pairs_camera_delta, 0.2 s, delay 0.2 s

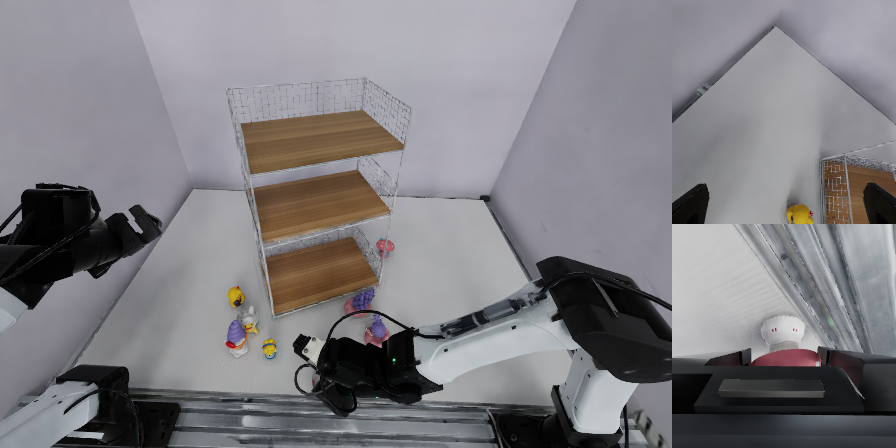R -25 314 604, -51 42 75, -51 56 -66, 53. L -394 25 592, -9 -11 99, 83 -56 1, 97. Camera 672, 2 -75 -66

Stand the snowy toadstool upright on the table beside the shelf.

R: position x=+2 y=-24 z=-21 rotation rx=+0.0 ry=+0.1 rz=+0.1 grip=-41 | L: position x=+0 y=+0 z=+0
